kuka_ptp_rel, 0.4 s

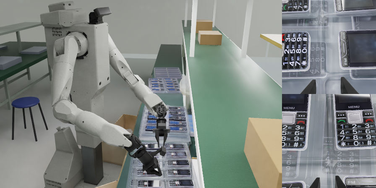R joints -20 -42 11 61 -16 -34 37, 692 -539 83, 60 20 -77, 31 -95 -1, 15. L joints 39 -1 -57 -56 10 32 32, 628 -278 82, 21 -68 -70, -96 -29 0, 25. Camera 996 -1664 920, -31 89 -34, 94 34 0

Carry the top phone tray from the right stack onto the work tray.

R: PTP_REL {A1 -0.20, A2 -0.09, A3 0.23, A4 -0.33, A5 -0.11, A6 0.19, A7 0.59}
R: GRIP(15.9)
L: PTP_REL {A1 -0.48, A2 -0.14, A3 -0.06, A4 -0.22, A5 -0.11, A6 0.00, A7 -0.52}
L: GRIP(25.6)
